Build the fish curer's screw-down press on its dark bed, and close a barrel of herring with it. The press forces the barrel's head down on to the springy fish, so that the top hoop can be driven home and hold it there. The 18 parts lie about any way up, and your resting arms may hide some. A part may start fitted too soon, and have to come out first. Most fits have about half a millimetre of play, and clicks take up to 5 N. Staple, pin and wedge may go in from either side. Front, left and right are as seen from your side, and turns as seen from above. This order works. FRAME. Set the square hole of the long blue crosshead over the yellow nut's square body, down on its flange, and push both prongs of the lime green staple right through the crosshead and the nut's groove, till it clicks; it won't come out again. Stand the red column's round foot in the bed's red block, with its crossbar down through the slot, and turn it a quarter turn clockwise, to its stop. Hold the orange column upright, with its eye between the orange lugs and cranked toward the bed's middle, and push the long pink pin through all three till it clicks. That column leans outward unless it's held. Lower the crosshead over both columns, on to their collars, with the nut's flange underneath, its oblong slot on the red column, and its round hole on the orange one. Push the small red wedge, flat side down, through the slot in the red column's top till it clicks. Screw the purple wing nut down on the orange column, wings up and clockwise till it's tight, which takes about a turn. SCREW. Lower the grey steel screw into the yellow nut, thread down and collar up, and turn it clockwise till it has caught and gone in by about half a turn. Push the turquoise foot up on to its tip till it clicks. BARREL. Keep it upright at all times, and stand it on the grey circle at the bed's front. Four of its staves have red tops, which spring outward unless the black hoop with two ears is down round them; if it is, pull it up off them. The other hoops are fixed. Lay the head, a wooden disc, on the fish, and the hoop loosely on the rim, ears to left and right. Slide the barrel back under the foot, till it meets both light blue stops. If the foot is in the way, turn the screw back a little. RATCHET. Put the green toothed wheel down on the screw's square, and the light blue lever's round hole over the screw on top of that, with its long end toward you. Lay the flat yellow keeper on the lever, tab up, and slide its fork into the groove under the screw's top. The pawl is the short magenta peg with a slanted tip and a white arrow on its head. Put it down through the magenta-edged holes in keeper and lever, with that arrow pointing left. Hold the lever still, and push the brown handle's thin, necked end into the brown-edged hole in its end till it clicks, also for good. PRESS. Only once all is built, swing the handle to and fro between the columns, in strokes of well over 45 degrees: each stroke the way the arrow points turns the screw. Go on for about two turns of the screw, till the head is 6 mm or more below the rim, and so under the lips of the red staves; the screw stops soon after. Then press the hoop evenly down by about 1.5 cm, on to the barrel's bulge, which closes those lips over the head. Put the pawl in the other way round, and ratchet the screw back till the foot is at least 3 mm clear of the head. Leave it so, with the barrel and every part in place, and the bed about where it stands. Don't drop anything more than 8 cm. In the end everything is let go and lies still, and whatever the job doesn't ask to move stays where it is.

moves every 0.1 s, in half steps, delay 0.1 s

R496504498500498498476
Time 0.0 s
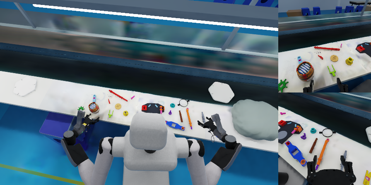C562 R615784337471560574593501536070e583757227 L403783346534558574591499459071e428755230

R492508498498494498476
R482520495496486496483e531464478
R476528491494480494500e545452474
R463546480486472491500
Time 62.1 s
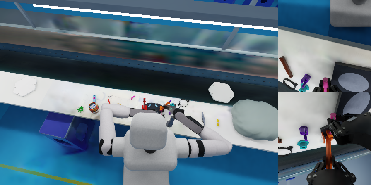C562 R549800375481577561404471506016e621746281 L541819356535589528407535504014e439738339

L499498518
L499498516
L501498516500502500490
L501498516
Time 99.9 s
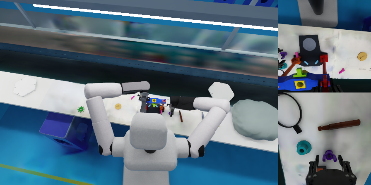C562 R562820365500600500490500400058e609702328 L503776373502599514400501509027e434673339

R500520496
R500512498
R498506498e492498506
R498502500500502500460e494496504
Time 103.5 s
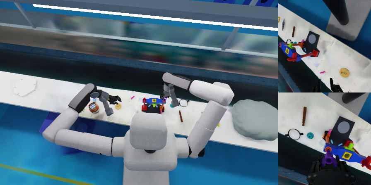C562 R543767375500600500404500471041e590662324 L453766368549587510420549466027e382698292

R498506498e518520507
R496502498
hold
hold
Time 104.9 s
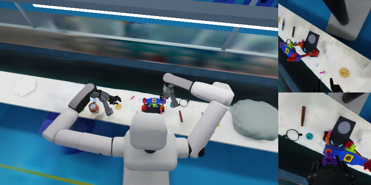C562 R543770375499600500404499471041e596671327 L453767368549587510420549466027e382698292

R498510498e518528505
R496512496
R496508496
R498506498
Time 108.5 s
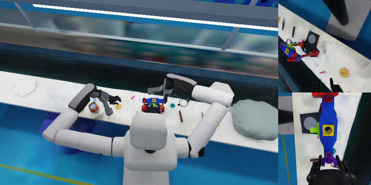C562 R543775375501600500511500599041e602682329 L453767368549587510420549466027e382698292

R500502498498518500490
hold
hold
hold
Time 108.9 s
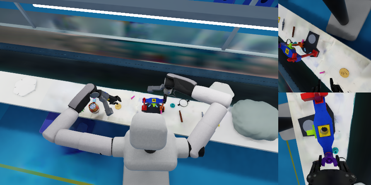C562 R543775375501600500522500597041e603684329 L453767368549587510420549466027e382698292

hold
R500500498500500500514
R502498498500500500512
R502498498500500500511
hold
R498498500500482500500
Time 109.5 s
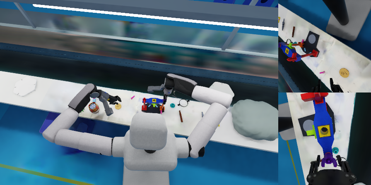C562 R543775375501600499523500597051e603684329 L453767368549587510420549466027e382698292

R498498500500466500500
R500496500502442500500e484460495
R500494500502422500500e486464493
R504494500502402498500
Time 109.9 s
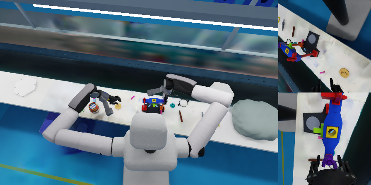C562 R542775374499600499490500600052e601680328 L453767368549587510420549466027e382698292

R502496500500392498500
R502496498500388498500
R502496502502388500500
R502496500502400500500
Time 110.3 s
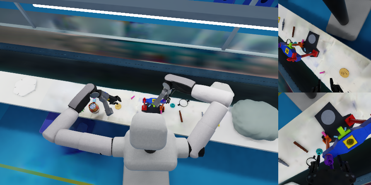C562 R542775374500600500421500562052e600677328 L453767368549587510420549466027e382698292

R502496500500414500500
R500496502500432500500
R500498502500446500500
R500498502500458502500
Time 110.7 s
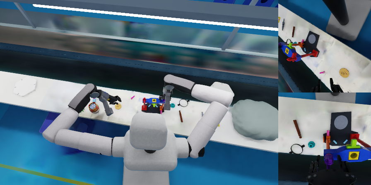C562 R543775373501600500400501502052e600677328 L453767368549587510420549466027e382698292

R498498502500466502500
R500498502500484500500
hold
R500498502502500500460
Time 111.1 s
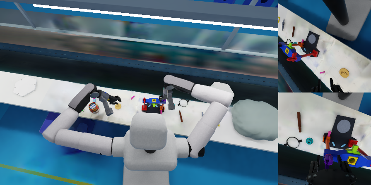C562 R543775373500600500401500488052e600678328 L453767368549587510420549466027e382698292

R500498504502500500460
R498498502500500500460
R498498502500500500475
R500500502502500500475
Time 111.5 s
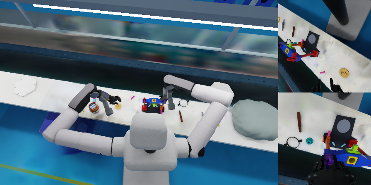C562 R543775374500600500401500488026e600678328 L453767368549587510420549466027e382698292

R500500502500500500475
hold
hold
hold
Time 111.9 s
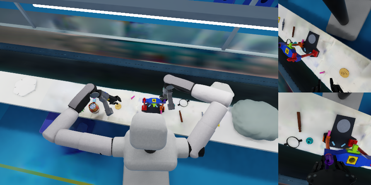C562 R543775374500600500401500488026e600678328 L453767368549587510420549466027e382698292

hold
R500500500500518500490
R500500500500536500490
R500500500502560500490
R498500500502578500490
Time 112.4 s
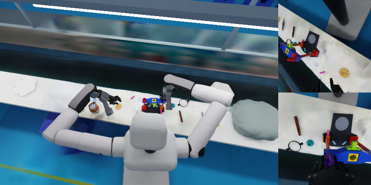C562 R543775374500600500400500508026e600678328 L453767368549587510420549466027e382698292

R498500500500586500490
R498500502500588500490
R500500502500588498490
R500500502500588500490
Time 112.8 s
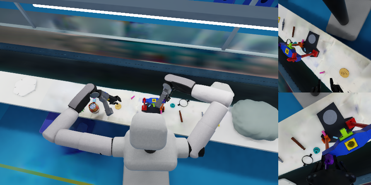C562 R542775374500600500431500572026e600677328 L453767368549587510420549466027e382698292

R498500502500590500490
R498502502500590500490
R498502504500582500490
R500500504500574502490e516538505
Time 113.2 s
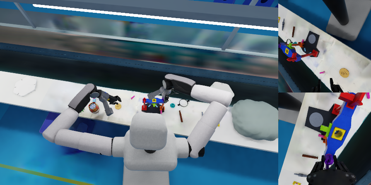C562 R542775375501600500481500598026e600678329 L453767368549587510420549466027e382698292

R500500504500560502490e518540505
R498502502500550502490
R498500502500526502490
R498500500500506502490
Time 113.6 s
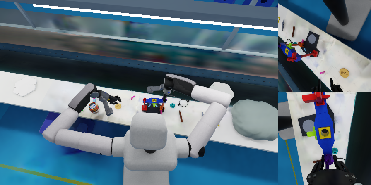C562 R542775375501600500521500598026e602684329 L453767368549587510420549466027e382698292

hold
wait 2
R500500502500500500527
R500500500500500500527
R500500500500500500523
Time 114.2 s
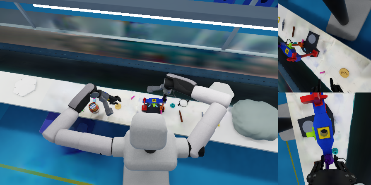C562 R542775375500600500523500597037e603685329 L453767368549587510420549466027e382698292

R500500500500500500507
hold
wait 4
R500500500500482500500
R498500498500464500500
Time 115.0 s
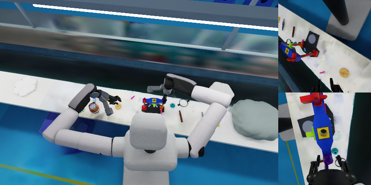C562 R542775375500600500520500598051e602685329 L453767368549587510420549466027e382698292

R500498498500440498500
R500498496500422498500
R504498496500404498500
R504498494500392498500
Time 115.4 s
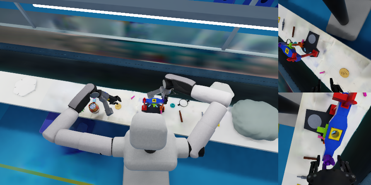C562 R541776375500600500472500596051e600680329 L453767368549587510420549466027e382698292

R504498494500396498500
R504498494500404500500
R504498496500424500500
R504498498500440500500
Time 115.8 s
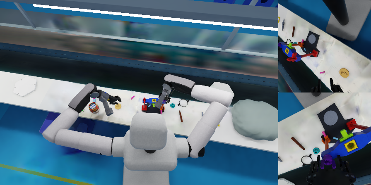C562 R542775373500600500412500547051e600678328 L453767368549587510420549466027e382698292

R502498500502454500500
R502500502502464500500
R500500500500480500500
hold
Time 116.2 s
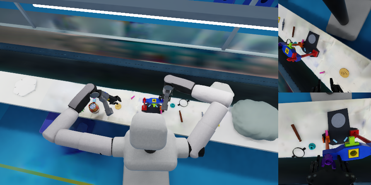C562 R542775373500600501403500524051e600678328 L453767368549587510420549466027e382698292

R500500500500500500460
R500500500500500500460
R500500500500500500460
R500500500500500500473
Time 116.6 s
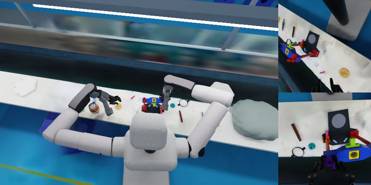C562 R542775373500600501403500523028e600678328 L453767368549587510420549466027e382698292

R500500500500500500473
R500500500500500500473
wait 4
R500500500500518500490
R498500502500536500490
R498500502500560500490
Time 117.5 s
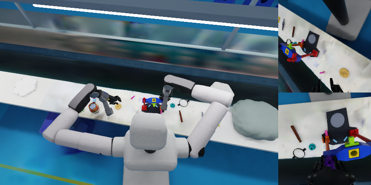C562 R542775374500600501406499535028e600678328 L453767368549587510420549466027e382698292

R498502502500576498490
R500500502500562498490
R500500502502542500490
R500500502502538500490
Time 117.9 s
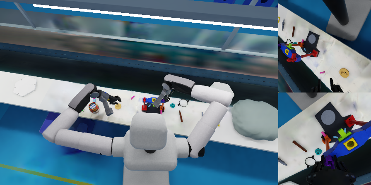C562 R542776374500600501431500572028e600678328 L453767368549587510420549466027e382698292

R500500502500538500490
R500500504500536500490
R500500500500500500490
R500500500500500500490
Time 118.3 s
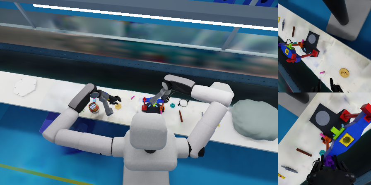C562 R541776374500600501444500583029e600678328 L453767368549587510420549466027e382698292

R500500498500508500490
hold
hold
hold
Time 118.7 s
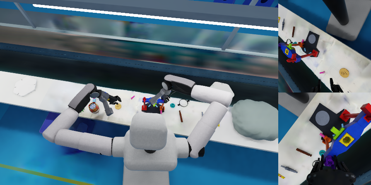C562 R541776374500600501446500584028e600678328 L453767368549587510420549466027e382698292

R500500500500500500525
R500500500500500500525
R500500500500500500522
R500500500500500500506
hold
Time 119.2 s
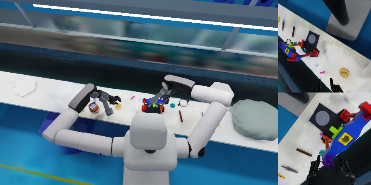C562 R541776374500600500447500585051e600678328 L453767368549587510420549466027e382698292

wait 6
R500490500
R500482500
R504452500
R506428498502502500500
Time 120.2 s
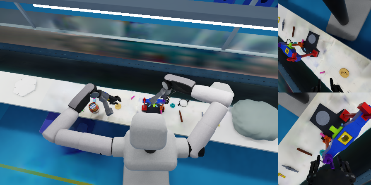C562 R542772373501600499447501585051e602677325 L453767368549587510420549466027e382698292

R548444492512522503476e551470439
R591474477520540507476e591494407
R618494464520548509483
R612496462520546509500
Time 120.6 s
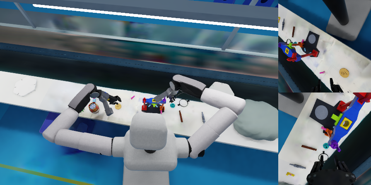C562 R554765371499600509463491593030e612675314 L453767368549587510420549466027e382698292

R610498462520548509500
R610498464523548511500e587610363
R604502465523546513500e571644356
R596510461521548517500
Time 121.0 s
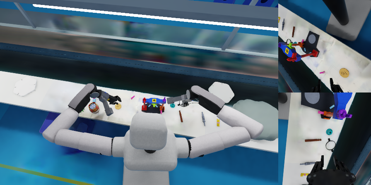C562 R580765363501596527500473596028e630695285 L453767368549587510420549466027e382698292

R588518461521548519500
R582524462521546523500
R574534462521546525500e461600358
R572542460521546525500e449560360
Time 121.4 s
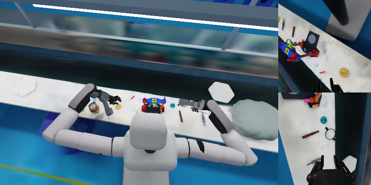C562 R596768358500591541529461587028e631719261 L453767368549587510420549466027e382698292

R578552452517544523500
R574552452517544525500
R572552458519544527500e481340409
R583566446513544521500e498250464
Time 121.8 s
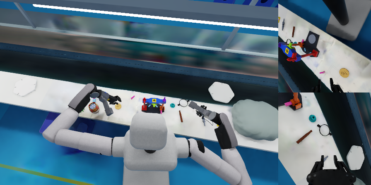C562 R608774354497582556559456568028e622723238 L453767368549587510420549466027e382698292

R585582440516550529500e503236520
R593594435520558535500e504294536
R599610431522564543500e511358552
R600622423520564543500e521426559
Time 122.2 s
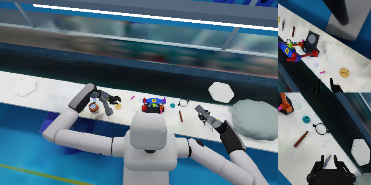C562 R615783350495573568578461549028e622697235 L453767368549587510420549466027e382698292

R582628418512552537500e529488561
R545610438512536535500
R530590456514528531500
R528582465516526529500
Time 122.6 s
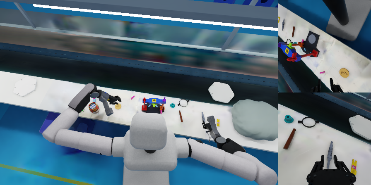C562 R629803338501562578597482514028e627693246 L453767368549587510420549466027e382698292

R521566475513520523500e533542596
R517556479509514518500e527538601
R503546478503506512500
R501534478498504506500
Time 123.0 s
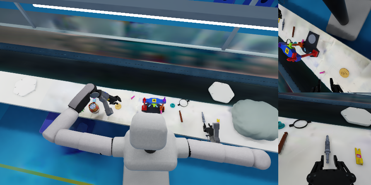C562 R634814335504553585600497497028e633701261 L453767368549587510420549466027e382698292

R502516492
R500508496
hold
hold
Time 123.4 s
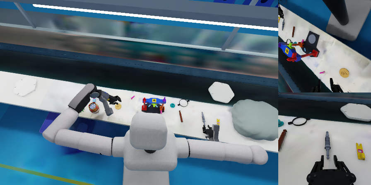C562 R634817333504554584600499496028e633704266 L453767368549587510420549466027e382698292

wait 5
R500504504
R501506510
R499514522
R498518530
R496518534
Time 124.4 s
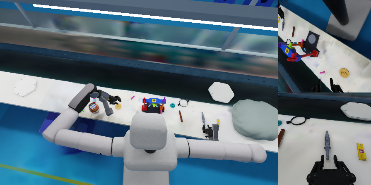C562 R634819335504554584600499496028e634705268 L453767368549587510420549466027e382698292

R500516530
R499512524
R499508520
R501504512
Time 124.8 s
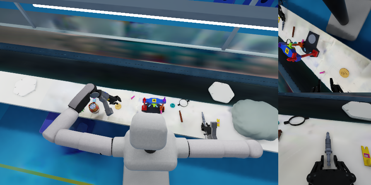C562 R634822340504554584600499496028e634708273 L453767368549587510420549466027e382698292

R500500506
R498498504502498500472
R498498502502498500472
R500500502500500500483
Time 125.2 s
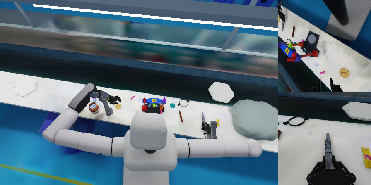C562 R634822341503553585600499496014e634709274 L453767368549587510420549466027e382698292

R500502500500500500492
R500502500500500500492
R500500500500500500492
R500500498
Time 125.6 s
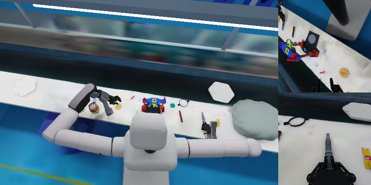C562 R634822341503553585600499497010e634709274 L453767368549587510420549466027e382698292

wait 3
R500492500
R500482500
R498456504
R499432510504498498492
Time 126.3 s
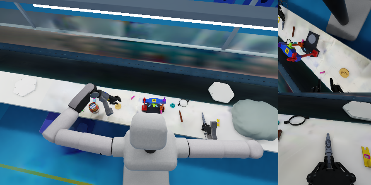C562 R633821340503555583600499497010e634706270 L453767368549587510420549466027e382698292

R489418527505484490492
R478416537505472482491e490448452
R468414548505464476491e488452469
R458426540501458474491
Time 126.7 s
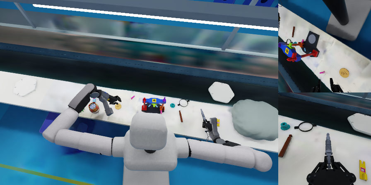C562 R628805345493555583598487516010e631697257 L453767368549587510420549466027e382698292

R460426542503456474491
R460420548505456474491
R460418548505458472491
R459416550505458472491
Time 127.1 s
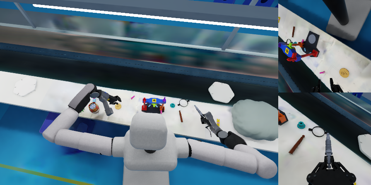C562 R619793352478559578583470546010e629690252 L453767368549587510420549466027e382698292

R457418550505456474491e492476494
R457416550505454474491e496482502
R454424544503454472491
R456422546503456474491
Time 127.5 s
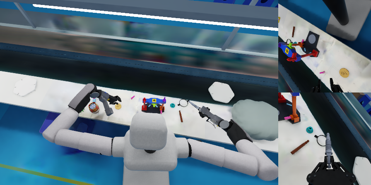C562 R610779360467565568557456570010e628688251 L453767368549587510420549466027e382698292

R455418550505456474491
R455418552505454474491
R452420548509456474491
R452422548511456473491
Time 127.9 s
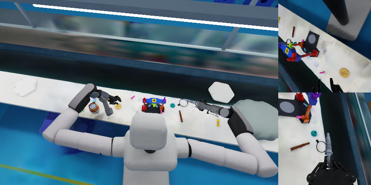C562 R601766367460572556523449583010e630691255 L453767368549587510420549466027e382698292

R450432541515454475491
R450436541521454479491
R450446533525456481491
R447452529527458483491
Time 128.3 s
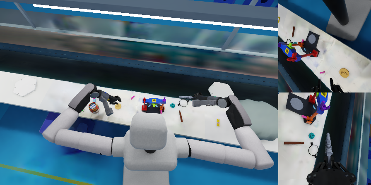C562 R593756373456574551491440580010e632695260 L453767368549587510420549466027e382698292

R447458523527458483491
R445458521529458484491
R445458521529458484492
R447458519529458484491
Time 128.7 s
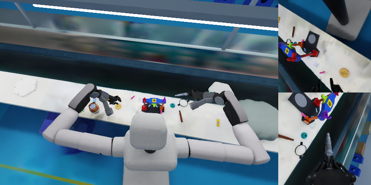C562 R582749377450571550458430557010e633700267 L453767368549587510420549466027e382698292

R447458521529456484491
R449458521529458484491
R447456523529458484492
R447456521529458484491
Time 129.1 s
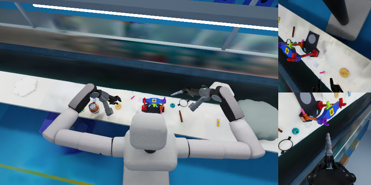C562 R573744379445569547438428531010e634704273 L453767368549587510420549466027e382698292

R447458521529458484491
R447460519529458484491
R447466513527456485491
R446472509525456487491e485542565
